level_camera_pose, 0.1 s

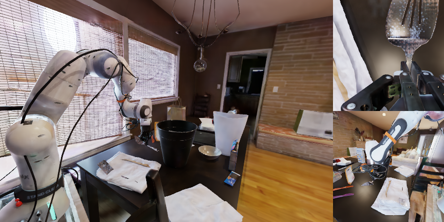R -141 453 951, 1 100 1, 62 -1 78, 11. Camera 549, 1 20 98, 100 -3 0
R465613488501600501562499578011

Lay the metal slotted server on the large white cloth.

R455608458500600500555500583000
